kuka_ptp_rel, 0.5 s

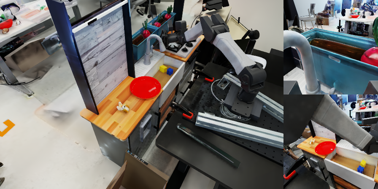R joints -36 168 121 24 -66 -21, 585 -244 207, 84 52 -17, 52 -85 -1, 35. Camera 90 680 880, 37 -57 -74, -84 -54 0

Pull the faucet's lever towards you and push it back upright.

PTP_REL {A1 1.05, A2 1.88, A3 3.44, A4 -0.95, A5 0.95, A6 0.87}
